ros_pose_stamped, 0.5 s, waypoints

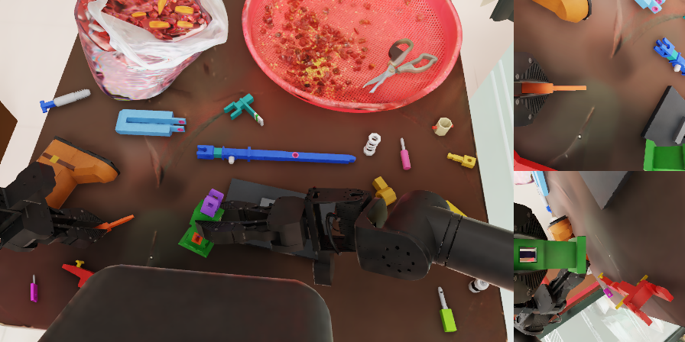R 322 63 119, 6 95 -30, -83 22 51, 34. L 314 284 41, 25 -44 -87, -87 -50 0, 13. Camera 73 -45 819, 45 4 -89, 9 -100 0
right_pose: {position: {x: 0.3218, y: 0.0629, z: 0.1194}, orientation: {x: -0.365, y: 0.719, z: 0.509, w: 0.302}}
right_gripper: {position: 0.0339}
left_pose: {position: {x: 0.3138, y: 0.2839, z: 0.0408}, orientation: {x: 0.836, y: -0.483, z: 0.224, w: 0.131}}
left_gripper: {position: 0.0130}

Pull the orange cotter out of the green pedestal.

right_pose: {position: {x: 0.3189, y: 0.0612, z: 0.1163}, orientation: {x: -0.428, y: 0.673, z: 0.511, w: 0.321}}
right_gripper: {position: 0.0218}
left_pose: {position: {x: 0.3150, y: 0.2866, z: 0.0312}, orientation: {x: 0.838, y: -0.481, z: 0.223, w: 0.129}}
left_gripper: {position: 0.0000}
